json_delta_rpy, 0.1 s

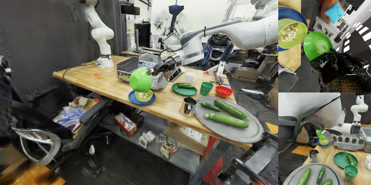R 669 226 204, -10 98 -19, -58 9 81, 4. Camera 197 529 436, 75 -39 -54, -45 -89 2

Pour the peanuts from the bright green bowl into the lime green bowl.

{"arm": {"position": {"x": -2.7, "y": 11.9, "z": 2.6}, "rotation": {"roll": -4.9, "pitch": -1.3, "yaw": 0.0}, "grip": 0.00}}
